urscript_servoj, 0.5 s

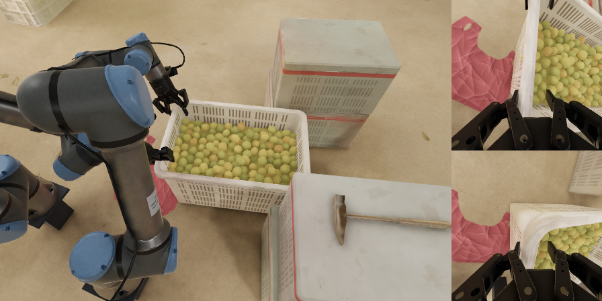R joints -61 -115 -91 -84 70 14, 546 -23 272, -2 -47 -88, 52 -76 39, 56. L joints -137 -90 -138 -14 100 -70, 346 -124 281, 48 -13 -87, 51 -76 40, 56. Camera 42 -585 1073, 48 32 -82, 56 -83 0
servoj([-1.0675, -2.0083, -1.5915, -1.4746, 1.2304, 0.2439]) # right
rq_move(92) # right
servoj([-2.3935, -1.5722, -2.4016, -0.2462, 1.7368, -1.2254]) # left
rq_move(91) # left

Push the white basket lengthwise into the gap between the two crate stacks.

servoj([-1.0696, -1.9941, -1.5910, -1.4789, 1.2150, 0.2541]) # right
rq_move(91) # right
servoj([-2.3930, -1.5750, -2.4095, -0.2238, 1.7385, -1.2246]) # left
